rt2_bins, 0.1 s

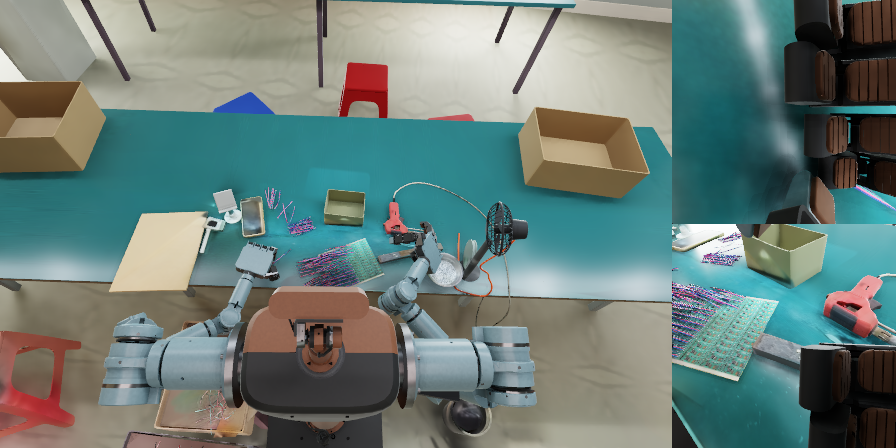R 468 -273 122, 31 75 -58, -46 65 61, 144, tips -79 -43 124, -125 -203 92, -100 -217 86, -14 -82 62, 5 -92 53. L 427 207 1, -1 4 -100, 99 12 -1, 0, tips -72 87 95, -66 99 98, -38 89 79, -12 82 62, 8 92 54. Camera -156 -18 1219, 53 -1 -85, 0 -100 2

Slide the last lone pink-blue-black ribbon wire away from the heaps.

0 128 128 128 128 128 128 1 128 128 128 128 128 128 128 128 128 128 128 128 128 128 128 124 130 128 128 128 130 255 128 128 128 128 128 128 128 128 128 128 128 128 128 128 128
